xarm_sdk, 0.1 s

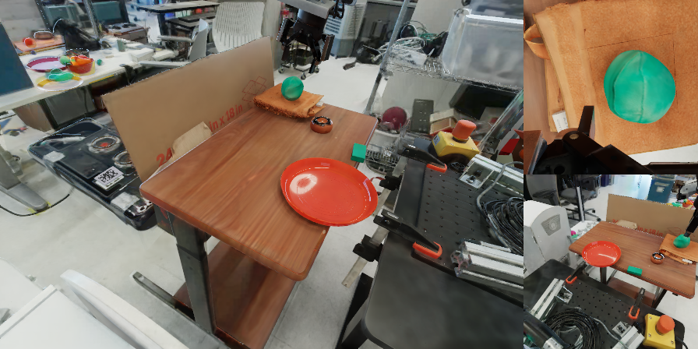R 706 -178 119, 15 8 -99, 99 -3 15, 87. Camera 381 510 347, 39 -66 -64, -83 -56 6
arm.set_servo_cartesian([705.9, -178.5, 118.8, 171.5, -4.7, 88.7])
arm.set_gripper_position(847)

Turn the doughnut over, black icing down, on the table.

arm.set_servo_cartesian([629.9, -158.1, 165.8, 163.6, -18.6, 73.3])
